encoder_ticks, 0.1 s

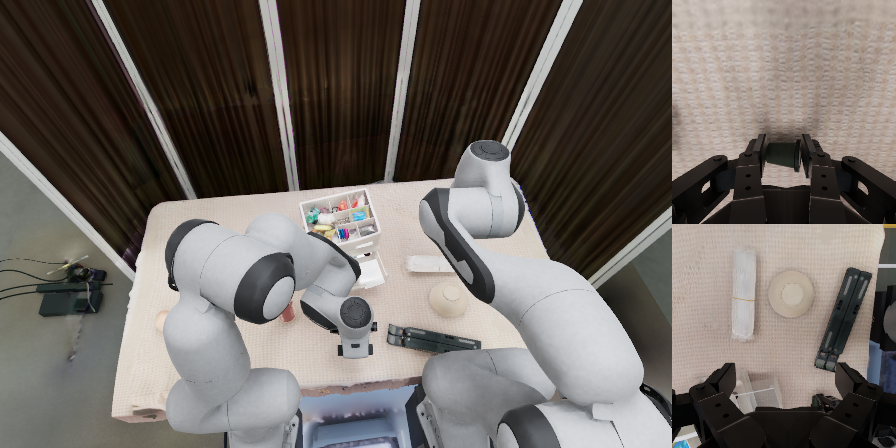R joints -1 -41 -1 -153 0 111 45, 328 -256 322, 0 2 -100, -100 2 0, 85. L joints 0 12 -38 -159 88 166 14, 227 -8 26, 21 -1 -98, 5 100 0, 30. Camera -166 43 1182, 56 -2 -83, -7 -100 -3
2040,1578,2042,310,2053,3314,2554,85,2048,2189,1611,234,3053,3936,2204,30

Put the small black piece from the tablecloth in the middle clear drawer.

2040,1578,2042,310,2053,3314,2554,85,2045,2205,1614,244,3052,3921,2203,0
